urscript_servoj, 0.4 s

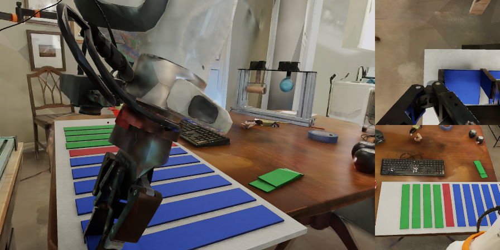R joints -22 22 -28 -135 -17 140 -37, 234 -385 46, -42 -6 -91, -4 100 -5, 50. Camera 199 -654 249, 46 86 -22, 89 -46 5
servoj([-0.3837, 0.3773, -0.4867, -2.3544, -0.2980, 2.4457, -0.6377])
rq_move(111)

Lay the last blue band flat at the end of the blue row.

servoj([-0.3859, 0.3808, -0.4897, -2.3573, -0.2965, 2.4617, -0.6477])
rq_move(152)
